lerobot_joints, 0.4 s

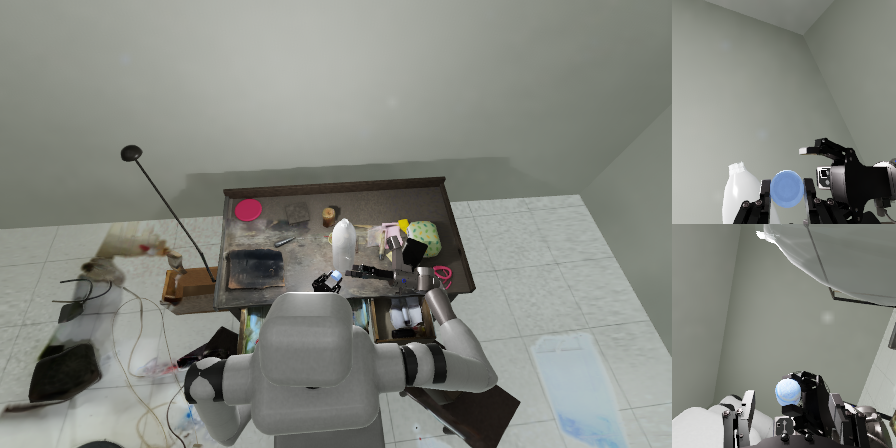R joints -3 46 -13 -94 90 59 57, 328 -120 266, 10 96 26, 20 24 -95, 70. L joints 16 7 32 -92 22 -56 1, 306 -62 271, 47 -64 61, -60 -74 -31, 30. Camera -112 -44 1270, 53 -3 -85, -7 -100 -1
{"right_j1.pos": -3.2, "right_j2.pos": 45.8, "right_j3.pos": -12.9, "right_j4.pos": -93.8, "right_j5.pos": 90.1, "right_j6.pos": 58.7, "right_j7.pos": 57.4, "right_grip.pos": 100, "left_j1.pos": 16.3, "left_j2.pos": 7.0, "left_j3.pos": 31.9, "left_j4.pos": -91.8, "left_j5.pos": 22.3, "left_j6.pos": -56.2, "left_j7.pos": 0.5, "left_grip.pos": 43}

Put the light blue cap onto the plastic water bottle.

{"right_j1.pos": -3.6, "right_j2.pos": 46.0, "right_j3.pos": -14.7, "right_j4.pos": -97.2, "right_j5.pos": 95.0, "right_j6.pos": 56.1, "right_j7.pos": 51.8, "right_grip.pos": 89, "left_j1.pos": 16.2, "left_j2.pos": 7.1, "left_j3.pos": 31.9, "left_j4.pos": -91.8, "left_j5.pos": 22.3, "left_j6.pos": -56.2, "left_j7.pos": 0.5, "left_grip.pos": 20}
